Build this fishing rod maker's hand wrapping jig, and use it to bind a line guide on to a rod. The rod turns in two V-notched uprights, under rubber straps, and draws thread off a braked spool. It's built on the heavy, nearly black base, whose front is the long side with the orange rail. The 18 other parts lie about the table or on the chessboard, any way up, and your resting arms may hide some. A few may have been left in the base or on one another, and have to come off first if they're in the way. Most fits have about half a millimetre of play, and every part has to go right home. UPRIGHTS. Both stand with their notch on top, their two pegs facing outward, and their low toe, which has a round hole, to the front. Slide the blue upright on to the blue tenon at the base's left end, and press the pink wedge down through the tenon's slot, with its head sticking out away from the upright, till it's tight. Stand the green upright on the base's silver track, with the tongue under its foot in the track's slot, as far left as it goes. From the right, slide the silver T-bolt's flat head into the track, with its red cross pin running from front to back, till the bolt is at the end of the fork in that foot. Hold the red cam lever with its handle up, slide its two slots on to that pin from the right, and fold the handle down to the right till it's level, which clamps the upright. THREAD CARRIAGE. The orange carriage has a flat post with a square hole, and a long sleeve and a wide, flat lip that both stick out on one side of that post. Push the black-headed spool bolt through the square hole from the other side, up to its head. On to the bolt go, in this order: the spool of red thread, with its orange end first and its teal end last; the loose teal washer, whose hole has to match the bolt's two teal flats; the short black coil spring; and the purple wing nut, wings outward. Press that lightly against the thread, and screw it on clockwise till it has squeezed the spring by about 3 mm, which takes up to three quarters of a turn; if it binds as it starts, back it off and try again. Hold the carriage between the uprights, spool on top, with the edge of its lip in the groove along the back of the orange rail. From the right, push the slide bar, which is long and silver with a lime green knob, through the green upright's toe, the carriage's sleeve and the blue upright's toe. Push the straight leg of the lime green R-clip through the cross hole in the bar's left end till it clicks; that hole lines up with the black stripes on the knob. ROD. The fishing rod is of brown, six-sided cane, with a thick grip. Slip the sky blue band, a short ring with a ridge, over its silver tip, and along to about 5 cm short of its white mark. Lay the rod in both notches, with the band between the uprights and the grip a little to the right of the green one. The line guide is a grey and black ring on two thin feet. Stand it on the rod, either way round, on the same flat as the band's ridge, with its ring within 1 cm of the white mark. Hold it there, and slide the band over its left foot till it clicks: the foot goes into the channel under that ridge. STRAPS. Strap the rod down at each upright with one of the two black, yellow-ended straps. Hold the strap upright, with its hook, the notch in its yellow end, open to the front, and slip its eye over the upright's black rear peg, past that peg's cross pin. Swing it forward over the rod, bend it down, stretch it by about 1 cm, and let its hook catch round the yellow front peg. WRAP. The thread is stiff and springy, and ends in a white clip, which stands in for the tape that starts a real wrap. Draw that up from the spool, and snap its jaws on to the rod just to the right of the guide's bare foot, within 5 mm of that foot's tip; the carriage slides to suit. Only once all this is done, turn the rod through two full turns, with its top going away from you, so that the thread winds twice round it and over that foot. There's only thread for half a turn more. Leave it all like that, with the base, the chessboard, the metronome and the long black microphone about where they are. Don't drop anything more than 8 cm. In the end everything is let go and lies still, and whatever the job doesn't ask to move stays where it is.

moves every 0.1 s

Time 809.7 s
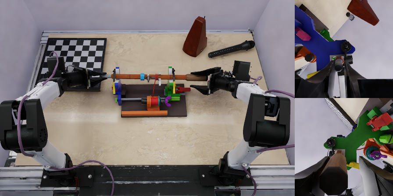C561 R545709384428545553499576435050 L455703388571550550501428570014

R505484509538502498500 L498507491467498499490
R505484508538502498500 L498507490466498499490
R505484507538502498500 L498508489466497499490
R505484507538502499500 L498508488465497499490
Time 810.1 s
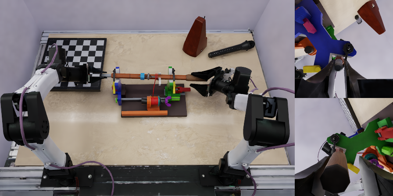C561 R545708385428528563499591459050 L455704389570561536502448585014

R506484508538503499500 L498509487465497499490
R507483507538503499500 L498509487464497499490
R507481505536504498500 L499508487466497499490
R506482503533504498500 L499508487469497499490
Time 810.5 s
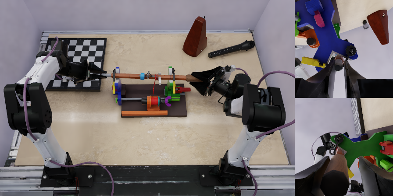C561 R545708387427509568498599485050 L455704388570569519503471596014

R506483501525504499500 L499508487476496499490
R506483501518504499500 L499508488482496498490
R506484500513505499500 L499508489486496498490
R506486501510505499500 L499507490488497499490
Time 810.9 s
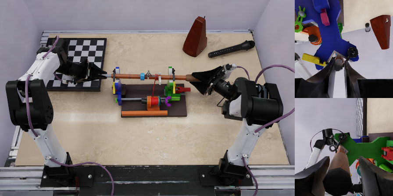C561 R545706387426501567498600497050 L455704388570570513502480598014

R506489502508506500500 L499506491490497499490
R506490503506506500500 L499506491490497499490
R506491503505505500500 L499506492491498499490
R505493504504505500500 L500505493493498499490
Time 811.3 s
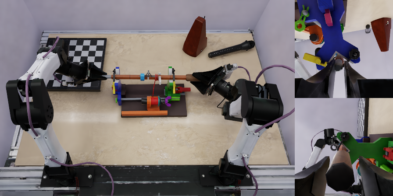C561 R546705386427498568498600501050 L455705387570571511500485599014

R504494504503504500500 L500503494495499499490
R502495502502503500500 L500502496
R501497501 L500502497
R500498500 L500501497
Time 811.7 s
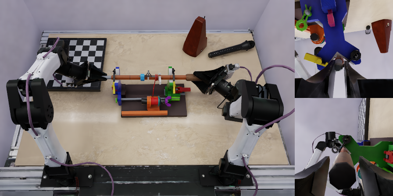C561 R547705387429497571498600503050 L455706386570571509500487599014

R500498500 L500501498
R499498500 L500501498
R499498500 L500501498
R499498500 L500501498
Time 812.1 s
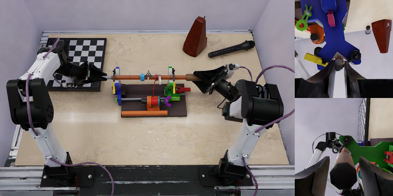C561 R547704387430497571498600503050 L455706386570571509499488599014

L500501498
L500501498
hold
hold
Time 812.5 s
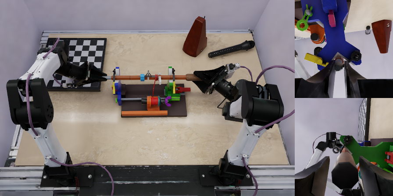C561 R547704387430496571499600504050 L455706386570571509499488599014

hold
hold
R499501500500499500469
R499501500500499500469
R499501500500499500478
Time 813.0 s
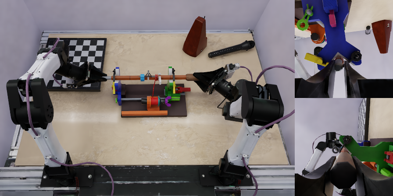C561 R547704387430497571499600503029 L455706386571570509499489599014

R500499500500499500491
R500499500500499500491
R500499500500499500491
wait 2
L500500500501501500522
L500500500501500500522
L500499500501500500520
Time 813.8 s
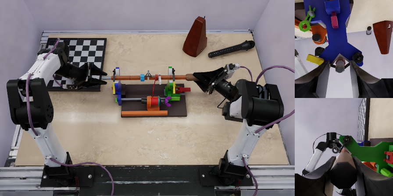C561 R547704387430497571499600503029 L455707385570571508499490599034

L500497503
L500495504
L500495504
L500495504
R499500500498501500490 L493489503
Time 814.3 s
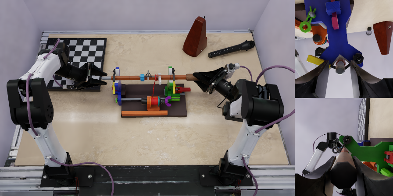C561 R547704387429497571499600503029 L455708385570571508500490599035

R498500500495501500490 L486482502
R497501500487501500490 L480475500
R497502500480501500490 L476472498
R498502500476501500490 L478473494
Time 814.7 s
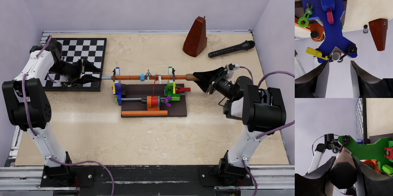C561 R547704387430506571499600491029 L449702386570571511498487599035

R498503501477501499490 L482476491
R498503501480501500490 L487480491
R498504501482501500490 L490483491497502499500
R497503501485501500490 L491486492497501499500
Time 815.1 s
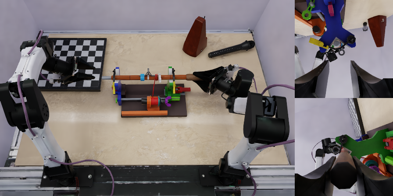C561 R547705387430519569499596472029 L444696385570571511499486599035

R497503501487500500490 L492488494
R497502501488500500490 L492491495
R497502501489500500490 L492491496
R497501500492500500490 L494493497
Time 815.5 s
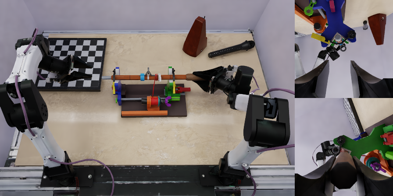C561 R547705387430527566499592461029 L442694385570571511499486599035

R497501500487501499490 L496496497
R496501499482500499490 L498499497
R496502499476500499490 L499500498
R495502498474500499490
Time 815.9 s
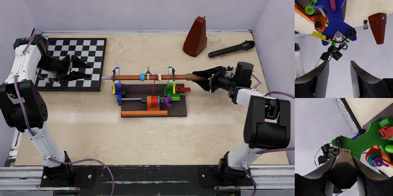C561 R547706387430538560499584446029 L442693384570571510499486599035

R496502497472501499490
R496502497472501499490
R496502497471501499490
R496502498472500500490
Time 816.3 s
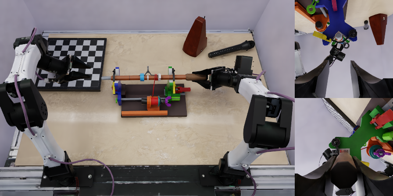C561 R547706386431554549500567426029 L441693384570570509499488599035

R496503498471500501490
R496503497471500501490
R496503496474500502490
R497502496476500502490
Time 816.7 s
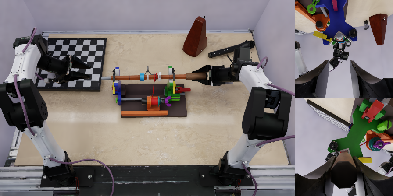C561 R546706386431563535501549413029 L441693384570570509499489599035

R497502496483500502490
R497501497489500502490
R496500497494500502490
R496500498496500502490
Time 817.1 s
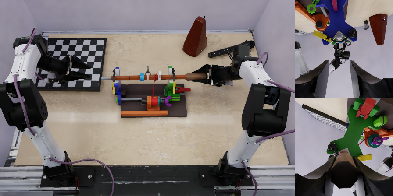C561 R547707385431567528500539408029 L441693384570570509499489599035

R496500499496500502490
R496500499496500502490
R497500499497500502490
R497500499497500502490
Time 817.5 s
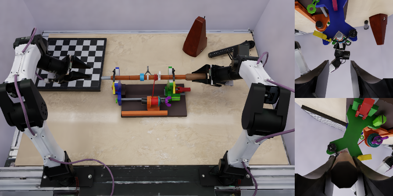C561 R546707385431568527500537407029 L441693384570570509499489599035

R497499500
R497499500
R497499500
R497499500
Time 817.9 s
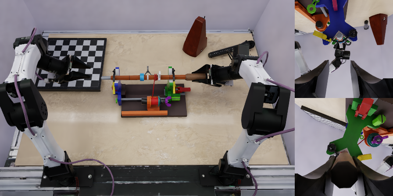C561 R546707385431568526500536407029 L441693384570570509499489599035

R497499500
R497499500
R498499500
R498499500
R498499500
R498499500
R498499500
R498499500
R498499500500500501522
R498499500500500501522
R499500500501499500519
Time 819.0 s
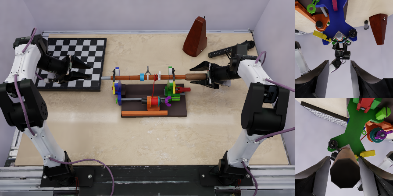C561 R543705385428564525498534406049 L441693384570570509499489599035

R507506500502499496500
R510508500502500494500
R509509499502500494500
R509509499501500495500
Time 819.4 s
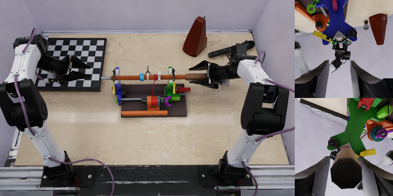C561 R543704385428564525499535406049 L441693384570570509499489599035

R517500496501500495500
R523491493500501497500
R529480489
R530473485
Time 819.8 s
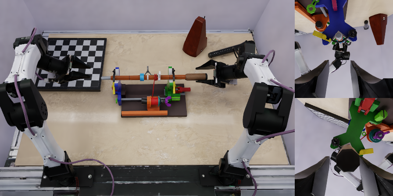C561 R551703385430566528498537407049 L441693384570570509499488599035

R527470482
R523470479498498500500
R511478481498497501500
R502486483497497502500
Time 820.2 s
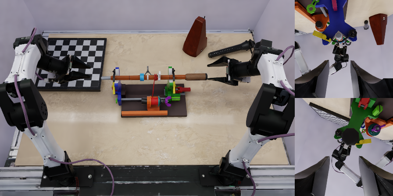C561 R560696383432567529498538407049 L441693384570570509499488599035

R495492486497497502500
R494492490498498502500
R495492493
R495492494
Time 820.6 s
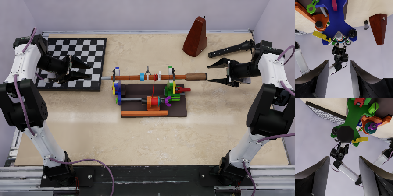C561 R560696381431567527499536407049 L441693384570570509499488599035

R496492496
R496492497
R497493498
R498495499
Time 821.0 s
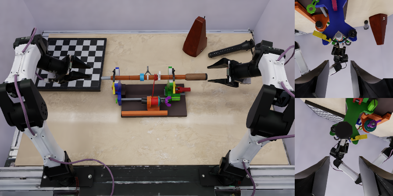C561 R559694380431567526499536407049 L441693384570570509499488599035

R499497500
hold
hold
hold
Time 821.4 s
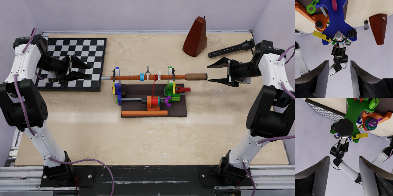C561 R559694380430566527499537407049 L441693384570570509499488599035

hold
hold
hold
hold
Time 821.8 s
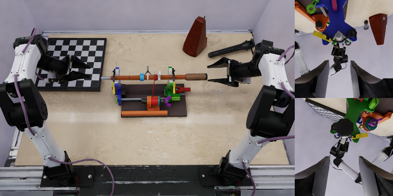C561 R559694380430566527499537407049 L441693384570570509499488599035

hold
hold
hold
hold
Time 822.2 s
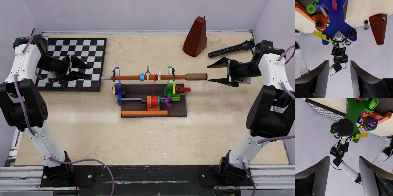C561 R559694380430566527499537407049 L441693384570570509499488599035

hold
hold
hold
hold
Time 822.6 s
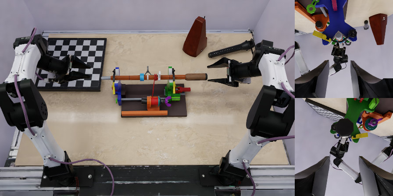C561 R559694380430566527499537407049 L441693384570570509499488599035

done
